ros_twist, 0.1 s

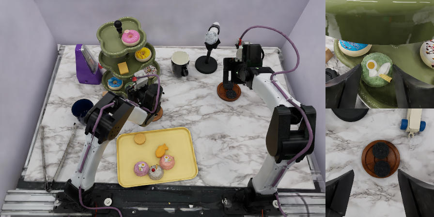R 477 -275 132, 71 4 -71, 5 -100 0, 74. L 490 160 39, 81 58 -10, 59 -81 -1, 52. Camera -165 16 955, 51 0 -86, 1 -100 0

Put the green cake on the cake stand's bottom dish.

right_twist: {linear: {x: 0.000, y: 0.000, z: 0.000}, angular: {x: 0.00, y: 0.00, z: 0.00}}
right_gripper: {position: 0.075}
left_twist: {linear: {x: 0.000, y: 0.000, z: 0.000}, angular: {x: -0.01, y: -0.03, z: -0.02}}
left_gripper: {position: 0.012}
